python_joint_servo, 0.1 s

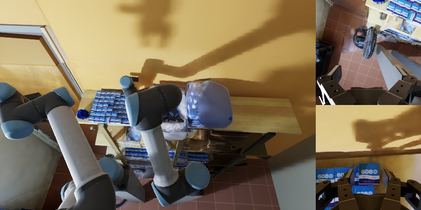R joints -154 -49 100 -159 -100 28, 586 180 27, 34 -1 -94, -6 -100 0, 48. L joints -143 -117 116 -90 -91 18, 163 498 355, 2 0 -100, 33 -95 0, 85. Camera -151 -36 1126, 51 3 -86, 5 -100 0
right.servo_j([-2.686, -0.849, 1.737, -2.767, -1.738, 0.485])
right.gripper.move(0.048)
left.servo_j([-2.501, -2.046, 2.021, -1.569, -1.580, 0.313])
left.gripper.move(0.085)

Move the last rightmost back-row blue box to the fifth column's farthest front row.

right.servo_j([-2.686, -0.849, 1.733, -2.758, -1.740, 0.487])
right.gripper.move(0.007)
